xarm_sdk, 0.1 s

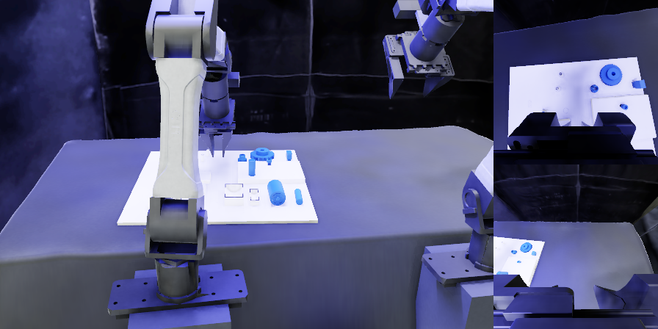R 330 -249 209, 70 0 -71, -1 -100 -1, 74. L 422 154 62, 44 -9 -89, -20 -98 0, 21. Camera -576 231 441, 92 -13 -38, -14 -99 0
right.set_servo_cartesian([330.4, -249.3, 208.7, -179.4, -44.5, -0.7])
right.set_gripper_position(850)
left.set_servo_cartesian([421.9, 154.1, 62.2, -180.0, -26.7, -11.6])
left.set_gripper_position(240)

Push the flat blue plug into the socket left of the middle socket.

right.set_servo_cartesian([330.4, -249.3, 208.5, -179.4, -44.4, -0.7])
left.set_servo_cartesian([450.5, 120.0, 77.8, -180.1, -32.3, -9.4])
left.set_gripper_position(239)
